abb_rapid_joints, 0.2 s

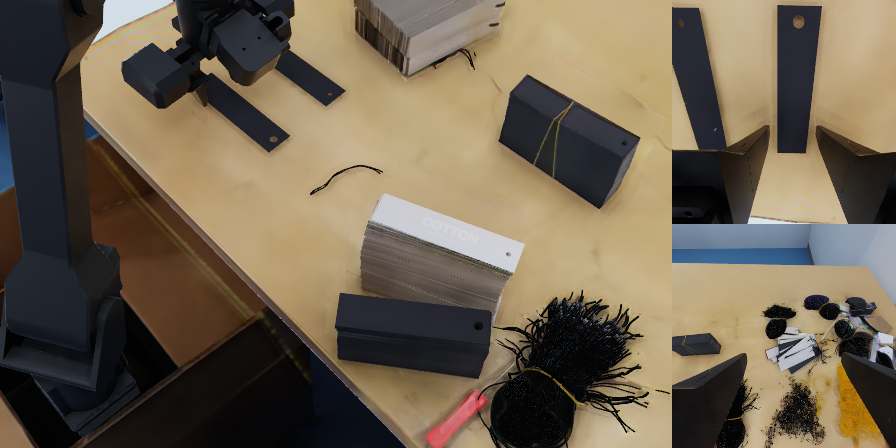R joints 1 69 73 -43 1 -1, 353 -207 297, 78 0 -62, 1 -100 2, 86. L joints 32 113 74 -51 -1 119, 296 401 20, -1 1 -100, -100 -7 0, 44. Camera -38 -146 725, 37 39 -84, 74 -68 0
T_ROB_R: MoveAbsJ [1.0,68.8,73.2,-42.7,1.0,-0.7], vmax, fine, tool0;
T_ROB_R: g_MoveTo 86.0;
T_ROB_L: MoveAbsJ [32.4,112.9,74.1,-51.2,-0.6,118.6], vmax, fine, tool0;
T_ROB_L: g_MoveTo 43.6;

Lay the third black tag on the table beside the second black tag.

T_ROB_L: MoveAbsJ [31.4,109.6,75.2,-55.7,-0.6,117.7], vmax, fine, tool0;
T_ROB_L: g_MoveTo 44.5;
